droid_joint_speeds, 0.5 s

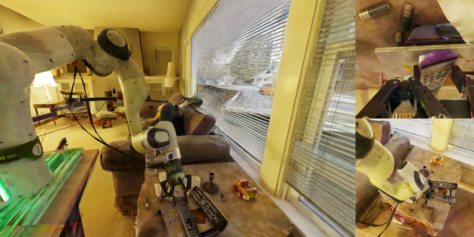R joints 52 66 -34 -122 -1 168 120, 492 -2 82, 9 -55 -83, 99 9 4, 49. Camera 346 -469 579, 26 93 -27, 96 -26 2

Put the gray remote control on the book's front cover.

[0.00, 0.01, 0.00, 0.01, 0.00, -0.02, 0.00, 0.24]
